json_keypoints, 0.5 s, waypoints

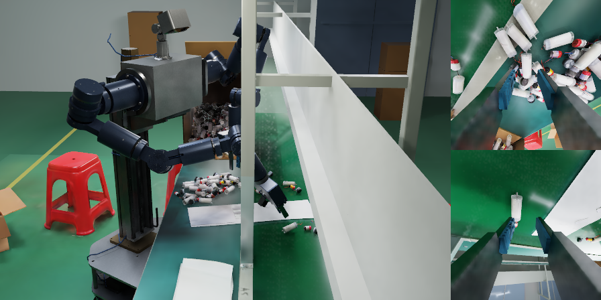R 588 -77 73, 30 43 -85, -83 56 -1, 31. L 237 158 88, -1 1 -100, -28 -96 -1, 31. Camera 1254 -1414 842, -53 78 -34, 83 56 0
{"right": {"points": [552.1, -128.5, 175.5, 609.1, -91.4, 73.4, 566.8, -63.0, 72.8]}, "left": {"points": [238.1, 157.4, 207.6, 229.7, 134.0, 87.5, 244.2, 182.8, 87.7]}}

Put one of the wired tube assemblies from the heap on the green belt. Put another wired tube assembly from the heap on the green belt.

{"right": {"points": [407.9, -44.2, 217.4, 430.7, 13.6, 111.8, 383.7, -1.7, 105.0]}, "left": {"points": [238.1, 157.4, 207.5, 229.8, 134.7, 87.4, 243.9, 182.1, 87.7]}}
